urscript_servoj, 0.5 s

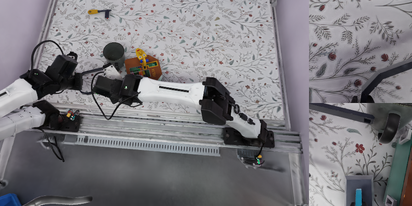R joints 81 138 122 -50 24 41, 151 146 80, 46 31 -83, 58 -82 2, 6. L joints -32 48 22 -39 -13 -28, 184 329 53, 49 -3 -87, -4 -100 1, 8. Camera -154 -21 854, 31 2 -95, 8 -100 1
servoj([1.4192, 2.4152, 2.1304, -0.8679, 0.4156, 0.7132]) # right
rq_move(239) # right
servoj([-0.5602, 0.8363, 0.3870, -0.6735, -0.2302, -0.4908]) # left
rq_move(232) # left

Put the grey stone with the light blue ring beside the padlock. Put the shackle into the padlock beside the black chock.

servoj([1.4148, 2.4107, 2.1417, -0.8515, 0.4254, 0.7032]) # right
rq_move(255) # right
servoj([-0.5583, 0.8363, 0.3870, -0.6735, -0.2272, -0.4817]) # left
rq_move(255) # left
